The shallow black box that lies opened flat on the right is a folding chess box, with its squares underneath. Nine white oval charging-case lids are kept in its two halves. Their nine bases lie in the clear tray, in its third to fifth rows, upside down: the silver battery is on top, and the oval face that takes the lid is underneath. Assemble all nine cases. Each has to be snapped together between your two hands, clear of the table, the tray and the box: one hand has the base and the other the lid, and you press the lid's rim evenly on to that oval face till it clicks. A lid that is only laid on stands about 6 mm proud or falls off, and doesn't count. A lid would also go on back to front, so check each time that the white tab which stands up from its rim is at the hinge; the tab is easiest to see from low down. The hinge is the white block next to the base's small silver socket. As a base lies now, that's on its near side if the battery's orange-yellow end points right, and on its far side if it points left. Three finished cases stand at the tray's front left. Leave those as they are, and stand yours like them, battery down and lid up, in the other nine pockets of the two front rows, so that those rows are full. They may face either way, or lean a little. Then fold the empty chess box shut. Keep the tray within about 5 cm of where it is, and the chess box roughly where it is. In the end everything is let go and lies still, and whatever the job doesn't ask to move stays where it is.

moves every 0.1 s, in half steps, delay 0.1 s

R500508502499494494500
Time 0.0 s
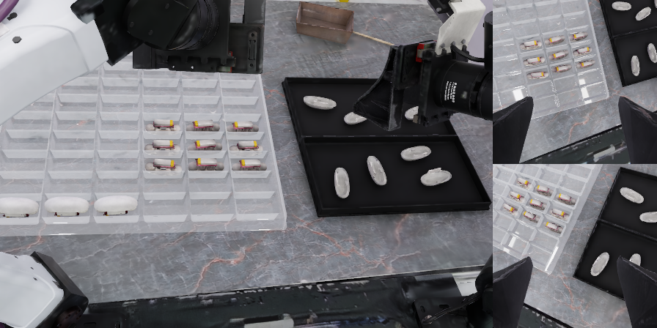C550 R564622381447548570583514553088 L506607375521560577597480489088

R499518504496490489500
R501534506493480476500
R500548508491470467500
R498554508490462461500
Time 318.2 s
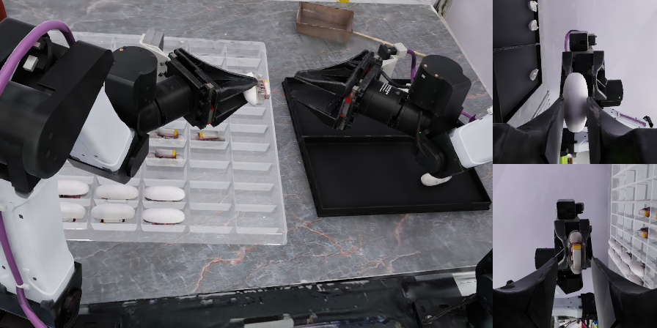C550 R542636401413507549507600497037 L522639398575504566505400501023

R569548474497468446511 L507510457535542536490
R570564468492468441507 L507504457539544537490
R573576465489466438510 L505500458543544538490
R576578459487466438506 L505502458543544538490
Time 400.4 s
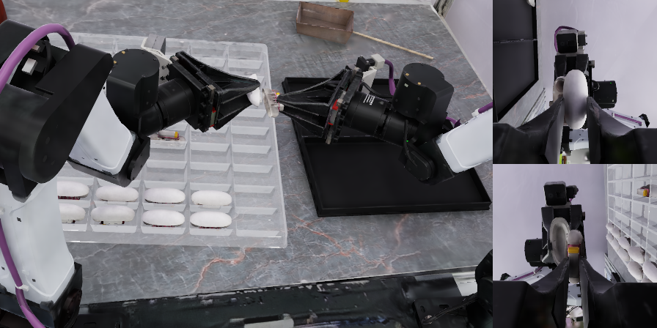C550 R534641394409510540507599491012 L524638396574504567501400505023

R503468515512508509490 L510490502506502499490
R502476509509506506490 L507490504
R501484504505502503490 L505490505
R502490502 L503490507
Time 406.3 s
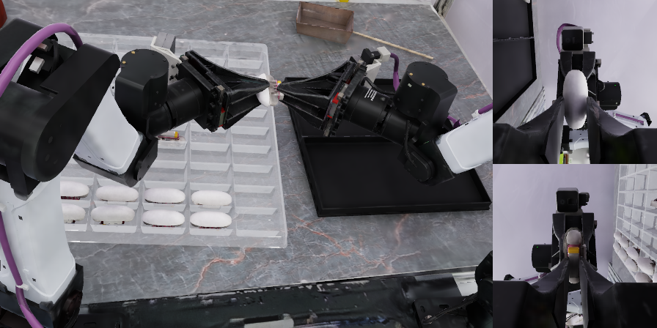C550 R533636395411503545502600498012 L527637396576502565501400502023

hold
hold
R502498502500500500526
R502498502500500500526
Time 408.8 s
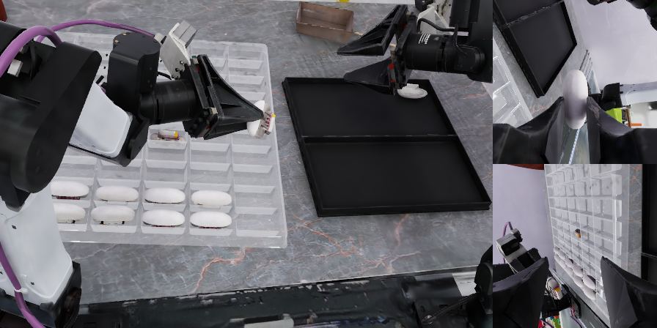C550 R563642422422544544547588496056 L526644389589515544528408473023

R556550508480488461506 L511504480522528523490
R565550514481490457507 L511504476522530523490
R569552513479490455507 L512508472523532525490
R559546509480490459505 L514506474520530523490
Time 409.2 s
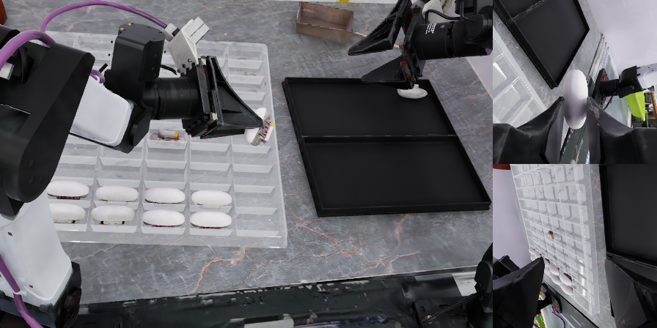C550 R570646427428557540560580495063 L526645387590520537535414463023

R567544511481490457509 L517506469522532523490
R570546507479490455509 L517506467521534525490
R562540505480492459506 L515504470520530523490
R570542509481492457500 L515504468520532523490
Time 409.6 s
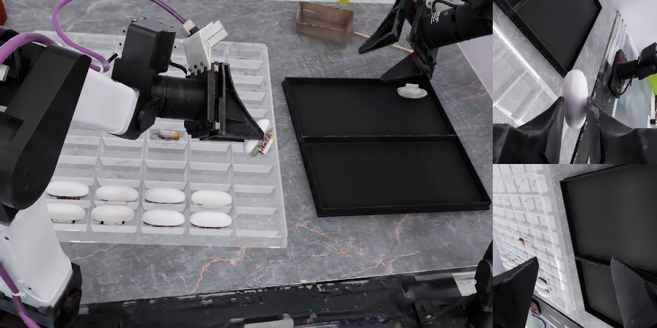C550 R580650435441572536576565495076 L527648384591530528541424449023

R572542507479492455500 L513506468522532523490
R564536508480492459500 L512504472518530520490
R571538511481492457500 L513504470520530523490
R574540506479492455500 L510506472521530525490
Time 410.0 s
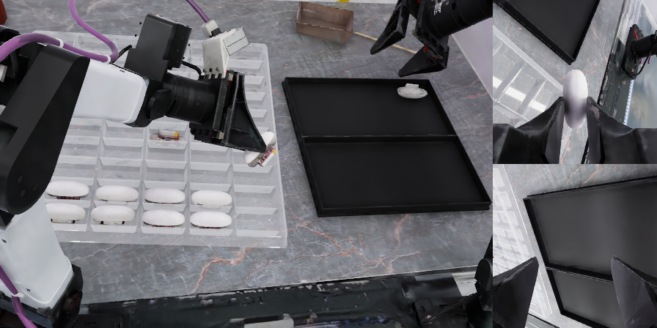C550 R589654442455583534587549495076 L529650380591538519541434438023

R567534504480494461500 L509504475520526523490
R572536505479494457500 L510504473521528525490
R576536506477494454500 L509506475521528525490
R567530504478494458500 L509504477520526523490
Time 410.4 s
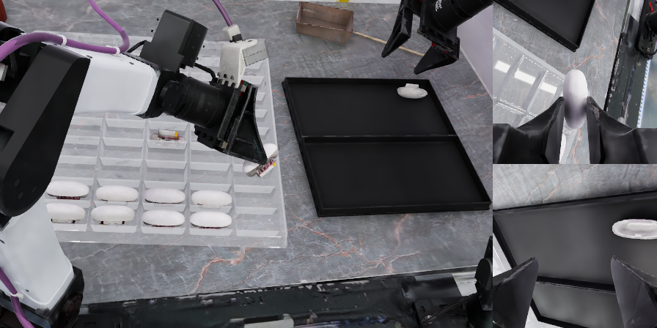C550 R598658449471591531595531496076 L530652377588547513540445427023

R571538503479494457500 L509506475521528525490
R572544497475494454500 L508510473522530529490
R559534490477496462500 L507506479518524522490
R543536481480496471500 L509506477519526525490
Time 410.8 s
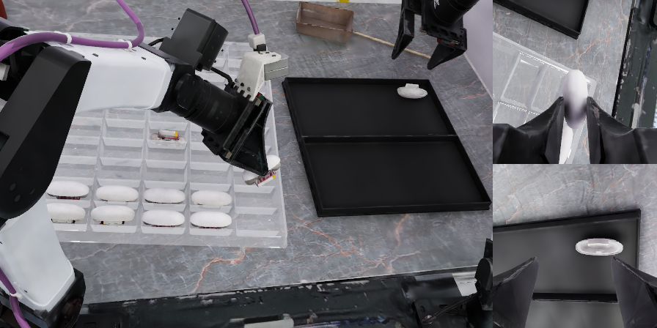C550 R607662456488595528599513497076 L531654374583556507536458417023

R528536465478496477500 L505512477520528529490
R517522467483498484500 L508514471523532534490
R511520468484498488500 L511514470525536534490
R509520469483498492500 L507522469525534536490
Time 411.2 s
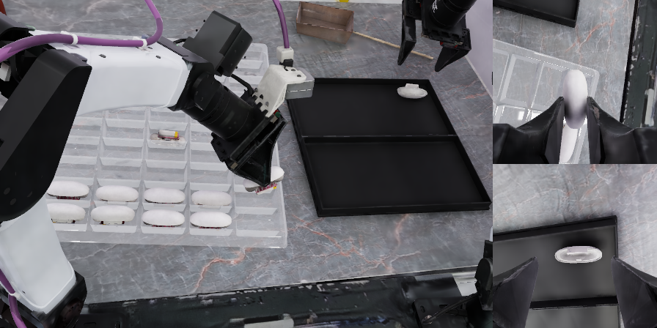C550 R611665457496596526600504498076 L532655371577564504530470409023

R507518469483498494500 L504524470524534538490
R505518468485498495500 L503526476523530536490
R503516468485500495500 L501526484518526532490
R502512472487500495500 L498526489514520528490
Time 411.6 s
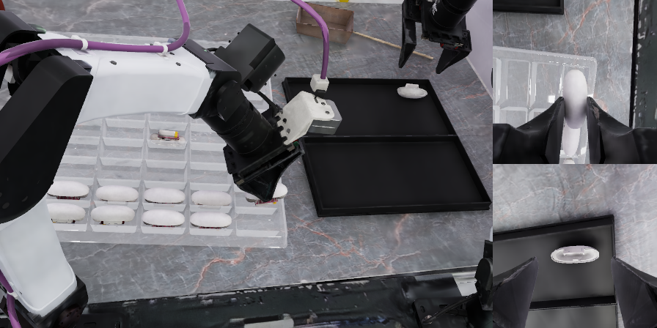C550 R612666456498597525600502498076 L534658365565576502515490402023

R499510475488500497500 L497524493509514523490
R498510481490498498500 L501520494507512516490
R496508489494498501500 L503520497503510513490
R495508495 L503524497500508510490
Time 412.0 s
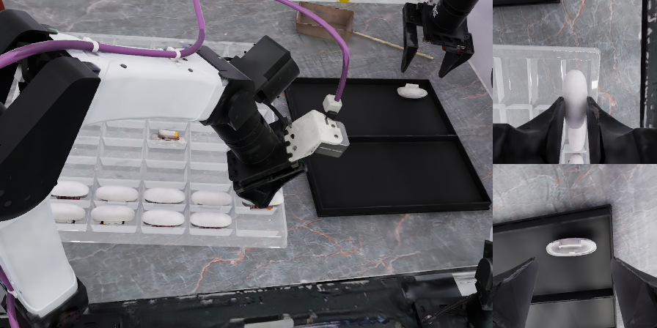C550 R613666454500598521600500497076 L534660365558581504510497400023

R496504499 L503522495498506510490
R496502501 L506516493497504505490
R495500503 L506512493497504503490
R495500503 L508510493495504503490
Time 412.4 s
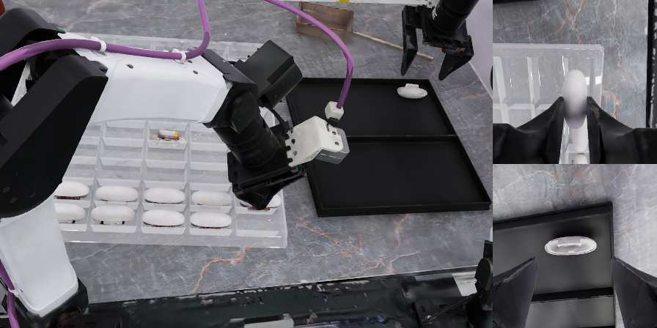C550 R613667453500598519600500498076 L533662365556583504508500400023

R495498503 L506510493495504503490
R497498503 L508510493495504503490
R497498503 L508508493
R497498503 L505502495
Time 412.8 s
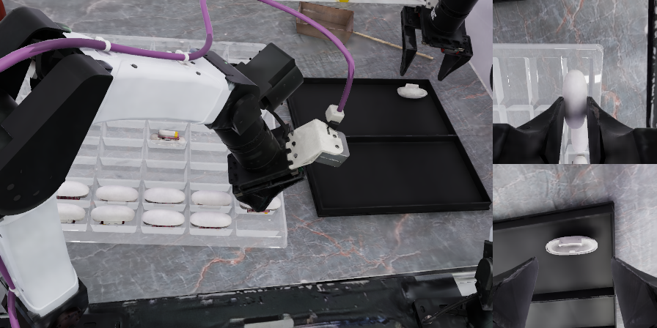C550 R613667452500598519600500498076 L533664364554584503507499400023

L504496499
L504492501
R499498504 L502494498
L500498498
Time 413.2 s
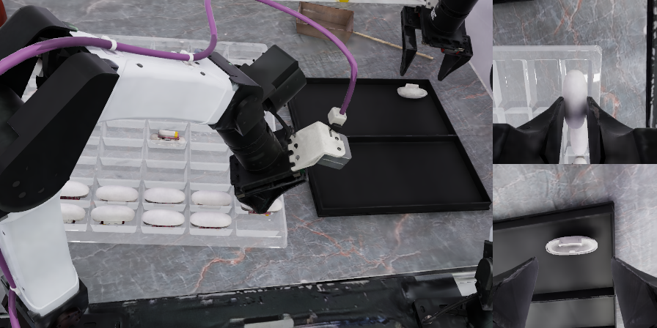C550 R613667452500598519600500498076 L534664364554584502506499400023

L499500496
hold
hold
hold
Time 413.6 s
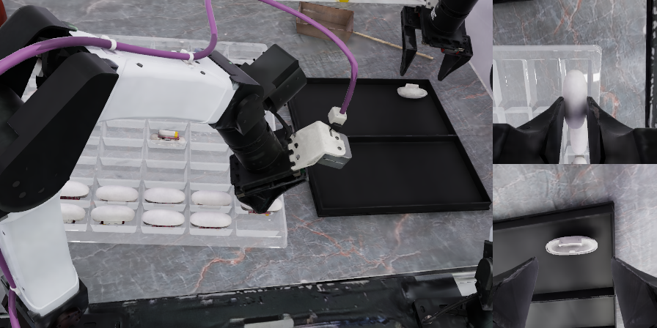C550 R613667452500598519600500498076 L534664364554584502506499400023

hold
hold
hold
R497500497500490498500 L500516498
R490502492500480498500 L501534496
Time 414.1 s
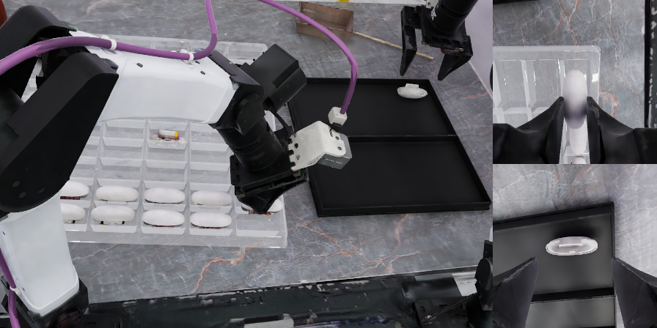C550 R613667453500598519600500498076 L534664364554584502506498400023

R490508490498482498500 L501546496
R492510488496486499500 L499556494
R495504495498492500500 L500552498
R500508498 L503542503
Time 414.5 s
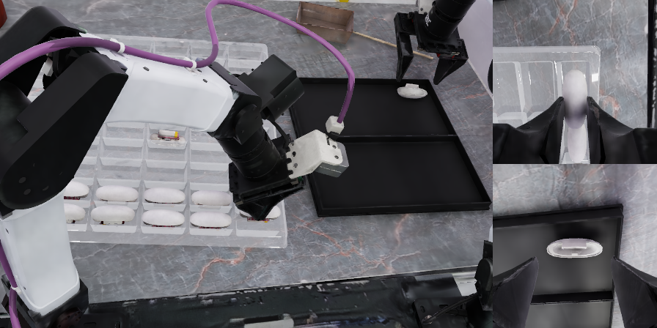C550 R611670451500599517600499505076 L534668363554584501505498400023

R501518494496498499500 L505528505
R502526492492500500500 L503520503
R500526490492500500500 L500516498
R500530490490500500500 L497516497
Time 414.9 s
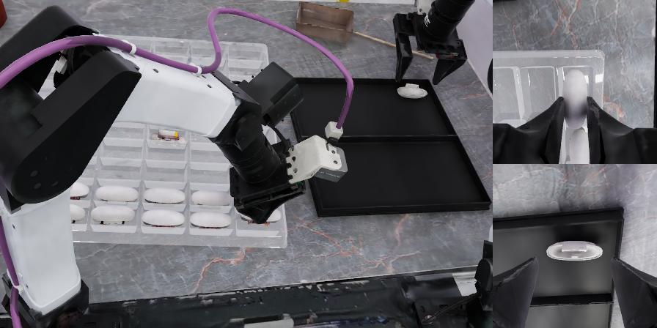C550 R611671452500599516600499506076 L535670364555584502505499400023

R500522490492500500500 L495516495
R502518490494500501500 L495518495
R502514492 L495514495
R502514492494500499500 L498508498
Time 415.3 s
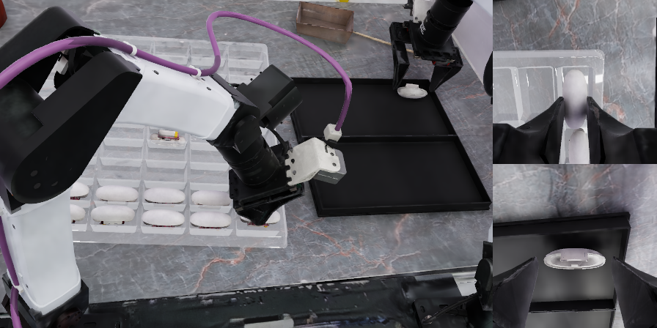C550 R611675451500599513600500506076 L535671364555584502505499400023

R502520490492500498500
R503524488492500500500
R500518490494500501500
R502506492
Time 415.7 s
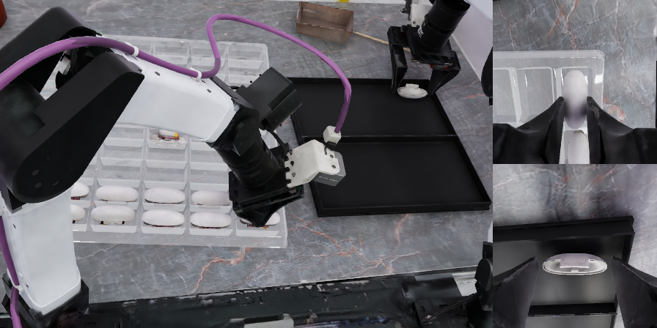C550 R611677451500599512600500506076 L535672364555584502505499400023

R502502492
R502502492
R502502492
R502502492
R502502492
R502502492
R501500494
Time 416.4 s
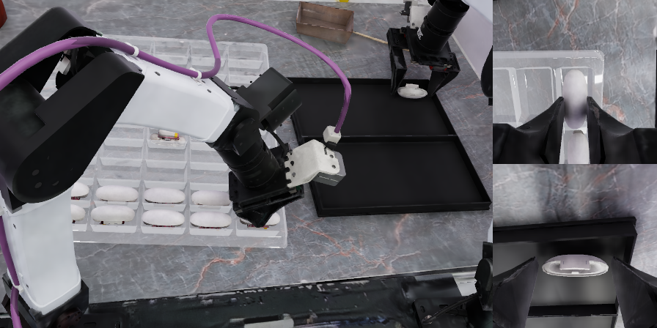C550 R611678450499599511600500506076 L535672364555584502505499400023

R503498497
R502494500
R502494500
R502494500
R502494500
R502494500
R502494500
R502496500
R502494500
R500494500
R500496500
R500496500
R500496500
R500496500
R500496500
R500496500
R500494500 L500506500
R500492500 L500510500
R500492500 L500510500500498500514
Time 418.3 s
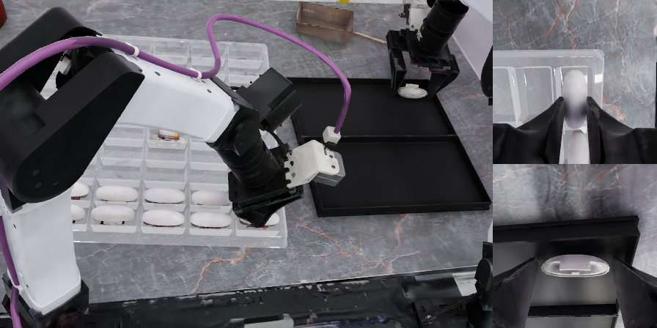C550 R611679449499600510600500507076 L534672364554584502505498400023

R500492500 L502504502500498500507
R500492500 L505498505502498498506
R500492500 L506498499
R500492500 L504498499
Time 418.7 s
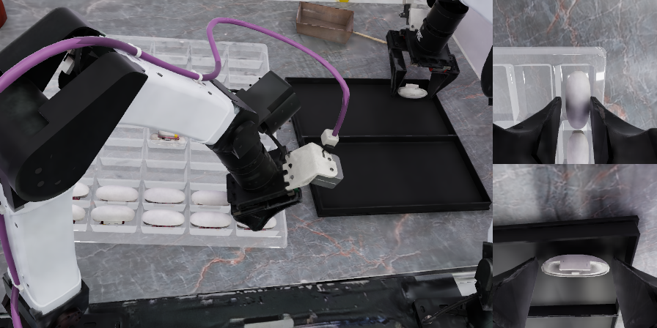C550 R611679449499600510600500507076 L534674364553585502506499400030

R500492502 L504498501
R500492502 L504498501
R500494502 L506488501
R501494504 L507478504
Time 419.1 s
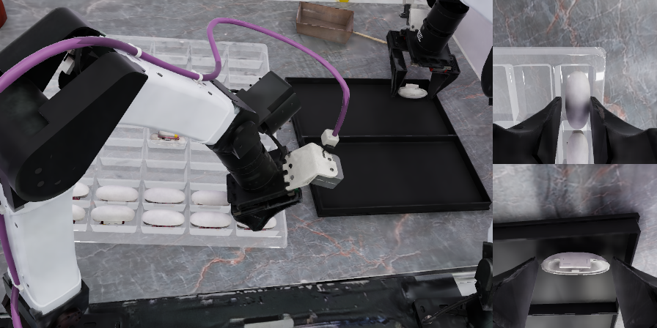C550 R611678449499600509600500507076 L534674364553585502506499400029

R501494506502500498473 L505458503
R501496506502500498473 L507440504
R499482504500500498480 L507430504499500496500
R501466504502500500491 L507428506500500492500
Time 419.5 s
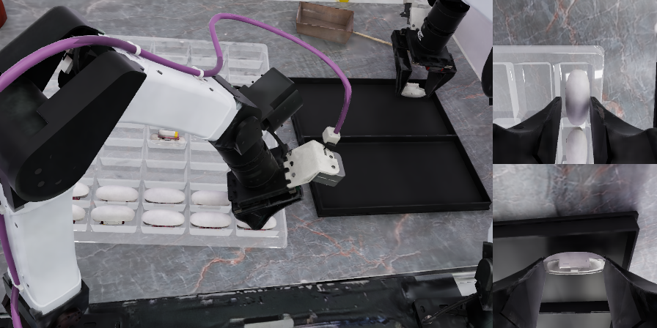C550 R611678449499600509600500507058 L534672363552585501507497400029

R499456504502498502491 L501428513496492483500
R498460498501494504491 L496430520489484475500
R483460484506486511490 L494432529483476466506
R467458472512478521490 L492434539480470461506
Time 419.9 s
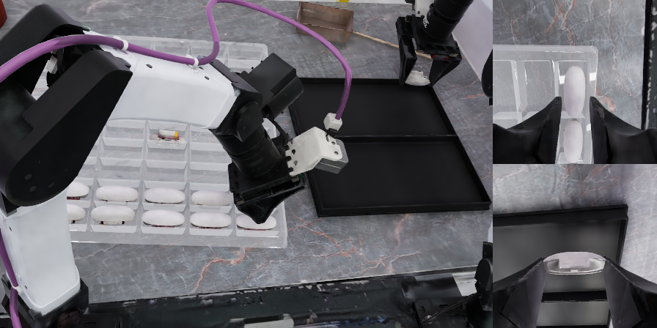C550 R611671451499599512600500507058 L534667363554584499508493401029

R445460459518472529490 L496438538477468456505
R430464464530468533490 L498440536477470454500
R418478474535464536490 L499442533478470452500
R407490478537462539490 L497444532478470452500
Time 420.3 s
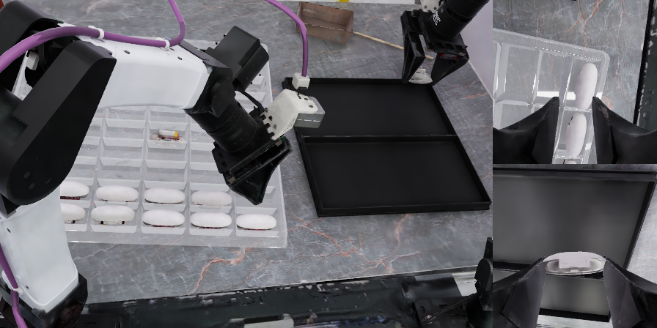C550 R606662441486597517598511518058 L530662369567574500526477406034

R398494482536460541490 L499444533478470452507
R396494479536460541490 L499440534480470453507
R396490479536460543490 L498440536480470453506
R396484478538460543490 L496438538482470453500
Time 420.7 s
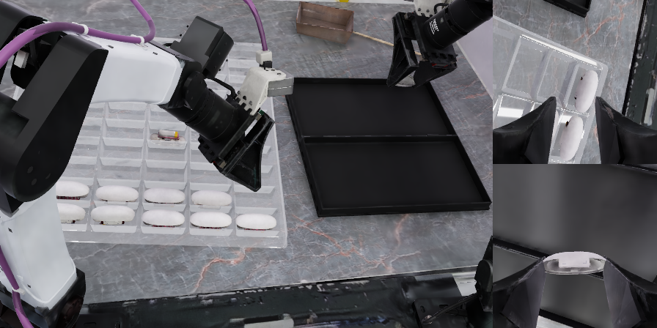C550 R595659434466590527590523536058 L528660373578562503536458417041

R397482476538458543490 L496438538482470453500
R396482471538458543490 L493436540484470451500
R396482469538458543490 L493434541484470451506
R397480467538458543490 L491432543484468451506
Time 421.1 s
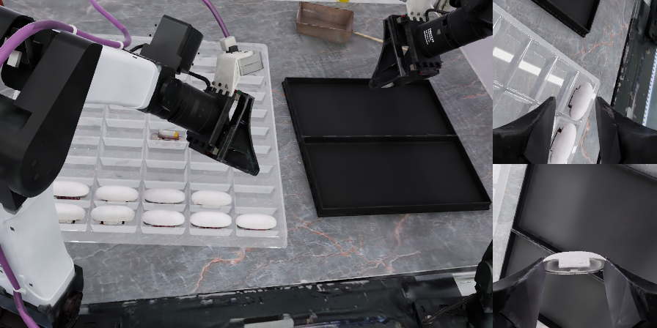C550 R583655427446578533578531554058 L526658378587549510541440432042

R397478465536458543490 L490430545485468454505
R397476465535458545490 L488430545485468454500
R398474461535458545490 L488432546485470454500
R399474458535458545490 L485432548487468454500
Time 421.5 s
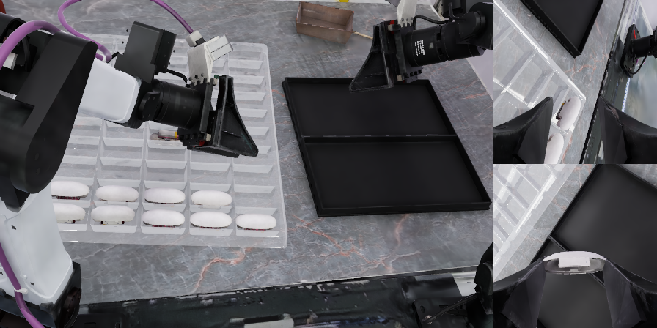C550 R570652421428562532562535571058 L525654382592535520540424449047

R399472456535458545490 L484436548485468456500
R400468454535458545490 L482444547485468458500
R402468452535460546490 L480446547482468459500
R404466451535460546490 L479446549484466460500
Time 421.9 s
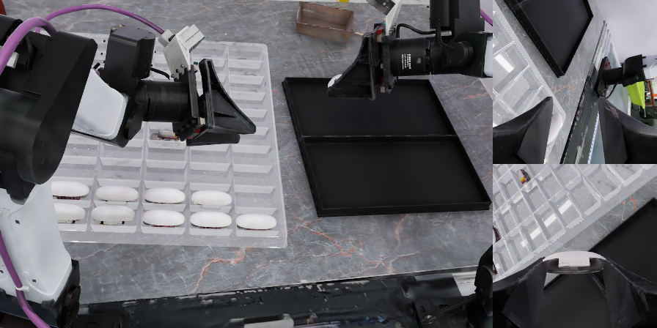C550 R559649415415546527544532584058 L523650386593523530533413463047

R407466449533460546490 L477446550484462460500
R409462448535460545490 L474446554484460460500
R409462446535460545490 L472448555484458460500
R418474445530462541490 L469448557486460462500
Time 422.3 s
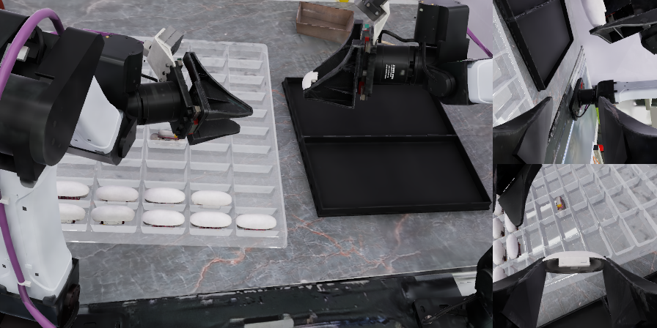C550 R545642407404522515520522595058 L521646391590512542520403483047

R438492458520470531490 L471452547492466472500
R451500463515474526490 L477456542495470474500
R458500466514478521490 L480460535496472479500
R461506465512480519490 L481466531498474481500
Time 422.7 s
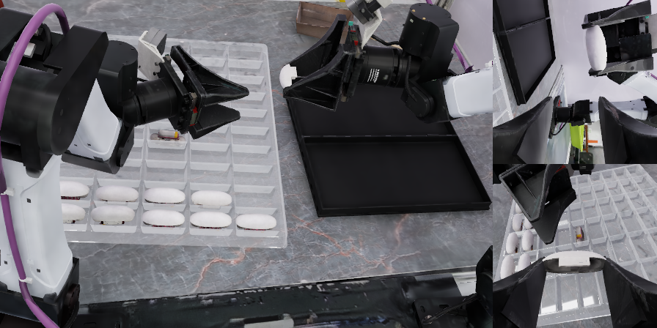C550 R536638402400507504505513599058 L520643395585506552510401495047

R464514466509482516490 L484472527498476483500
R472520469506484511490 L487474524501478486500
R477524475502488509490 L492478519503482488500
R481526475500488508490 L497480514504484491500
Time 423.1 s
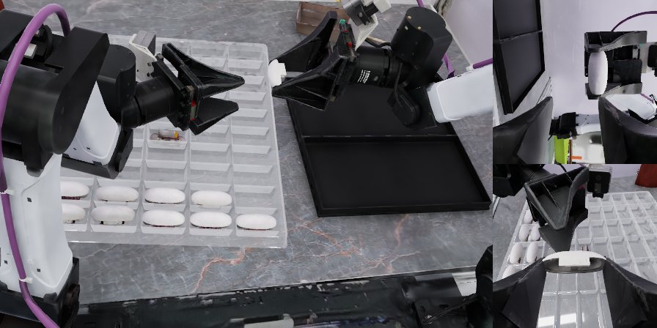C550 R530634399400497495495504600058 L518641397580503560502400502047

R480526477499490506490 L501480513504486491500
R480530479499490506490 L502480511504486491500
R480528479499490506490 L502480511506486493500
R485530484497492503490 L497480512507488495500
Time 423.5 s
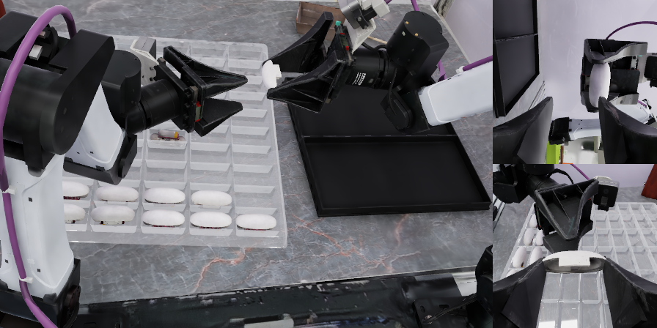C550 R528633397401494491491500600058 L519641397578502562499400505047

R490530490496494501490 L496480511509488496500
R493528492494498499490 L491480512511490498500
R493528492494498499490 L492480510511492498500
R493530494494498499490 L494480509511494498500
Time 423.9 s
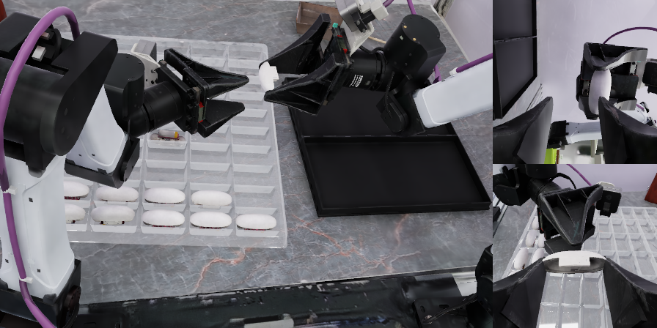C550 R527633396401492489489499599058 L520641398576502564497400507047

R493530494494498499490 L494480509511494498500
R495528495494498499490 L494480509511494498500
R497522495494500499490 L494484507508496500500
R501512496 L497488503506498499500
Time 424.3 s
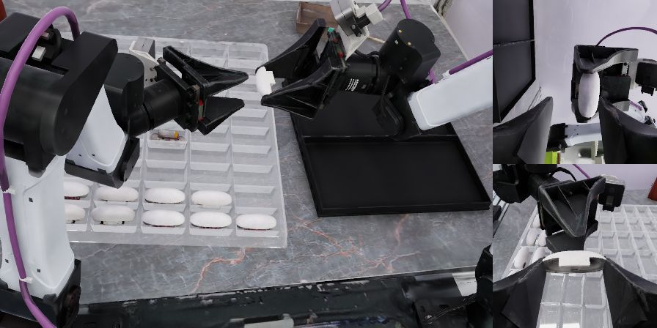C550 R526636395401492488488500599058 L520640398575500566496400505047

R501506496 L498492502
R500504500 L498494502
R500504502 L498496502
R500504502
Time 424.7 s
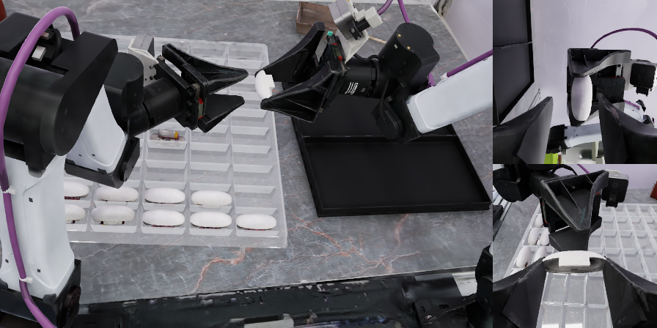C550 R526636394401492487487501599058 L519639399575499566496400503047

R499504504
R500502502
hold
hold
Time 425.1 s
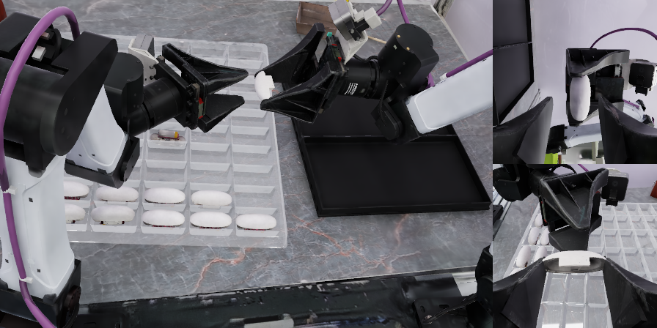C550 R526637395401492488488501599058 L519639399575499566496400503047

hold
L507496504502498502500
L512492509501496504500
L523492507503494507500
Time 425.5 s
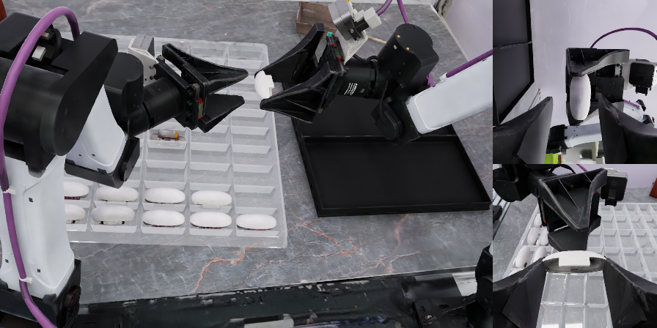C550 R526637395401492488488501599058 L519639399575499567496400503047

L532490503503494507500
L537490498503496505500
L535494497501496504500
L524496503500494502500
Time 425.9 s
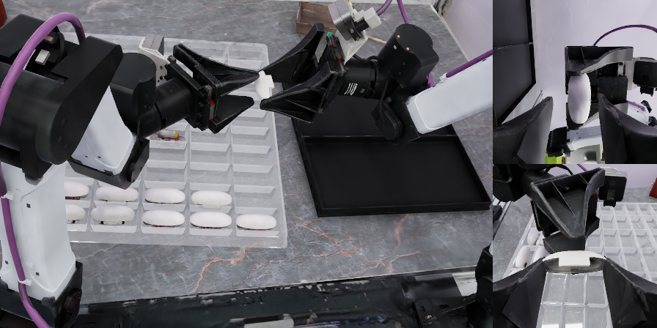C550 R526637395401492488488501599058 L523638398574499567498400501047

L518494504
L511492506
L507492506
L505492505
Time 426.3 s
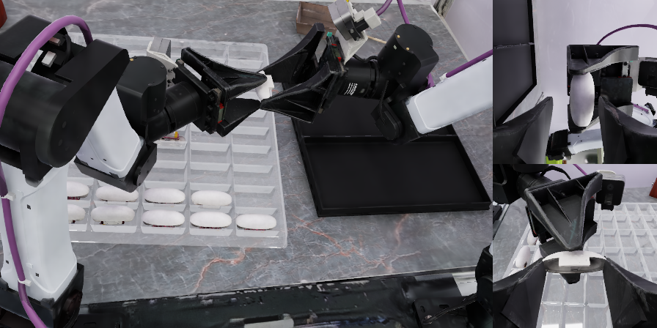C550 R526637395401492488488501599058 L526639398573501568499400502047

L505492505
L505492503
L505492503
L505492503502500500460
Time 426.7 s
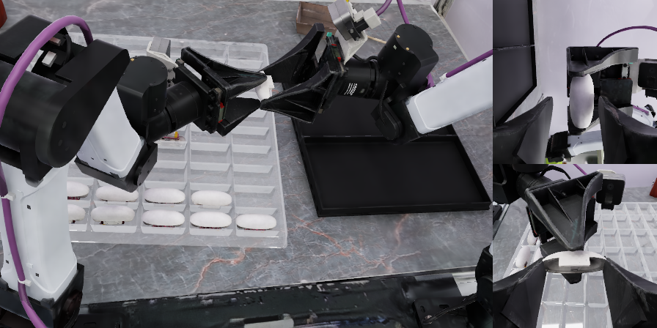C550 R526637395401492488488502599058 L526639398573501569499400502047

L504494501502500500460
L502496500500500502463
L500502500498500502478
L500502500498500502478
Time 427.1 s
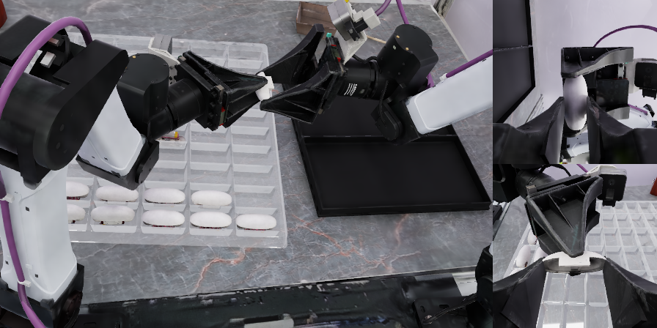C550 R526637395401492489488502599058 L526638398573500569499400501023

L500502500500500500478
R500496500502498500514
R500496500502498500513
R500496500502498500511
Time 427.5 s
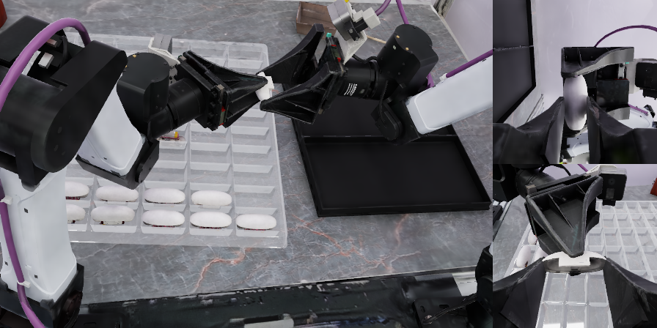C550 R526637395401492489488503599064 L526638398573501569500400501023

hold
hold
hold
R504496501 L487502503
R507496504 L472502506500498500490
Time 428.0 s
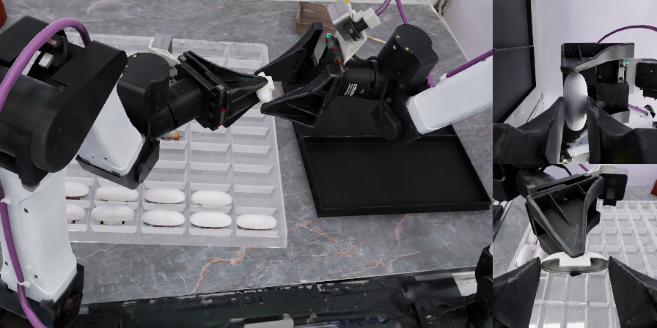C550 R526637394401493488488503599070 L527638398572501569500400501023

R515496505 L444502512500492500490
R521494507 L419502517500484500490
R523494505 L410502517500480500490
R519498506503502497500 L395502520498472500490
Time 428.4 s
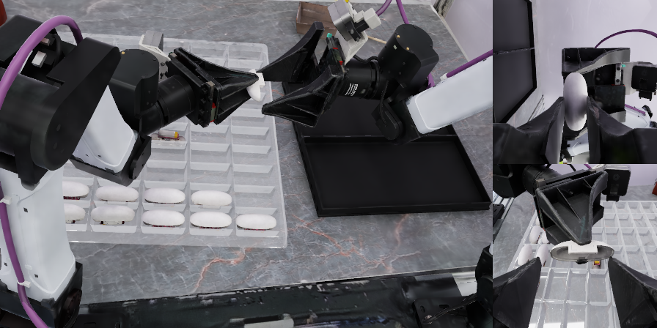C550 R527637394401493487487502599070 L521638400570501571499400501023

R511500504502502490500 L403502512498476500490
R505504503503502486500 L404502508498476500490
R488514508503504476489 L402506509496476499490
R473524513504504470489 L404510508496476501490
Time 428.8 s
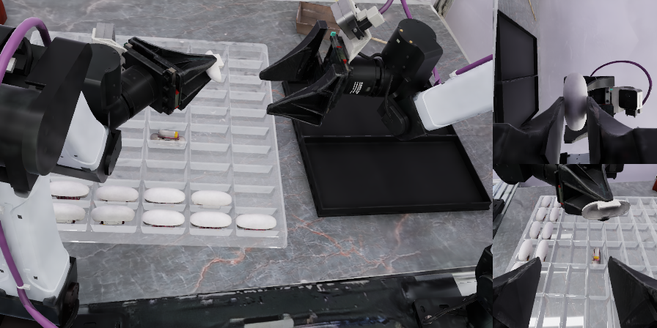C550 R528637395401496487487502599070 L507637405560500580499400500023

R459528518504506464492 L407512506494476501490
R451534516505506460486 L407514506494476501490
R453542517503508458487 L407516506494476501490
R455546517503508456490 L407518506492476498490
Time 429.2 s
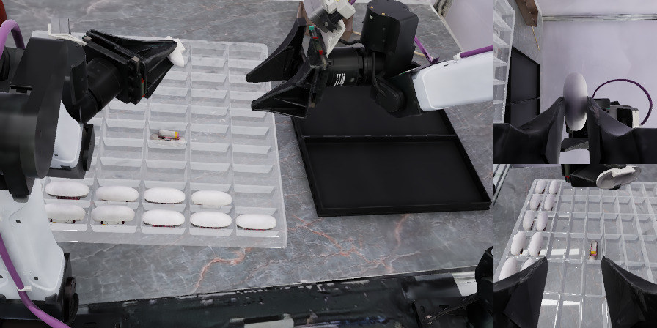C550 R522640396401511487487501599052 L490635409545499589499400499023

R457550517503508456488 L407518506492476498490
R457558517502508453488 L408516509492476498490
R460568516500508453491 L408516511492476498490
R462572514498508451483 L407514513494476499490
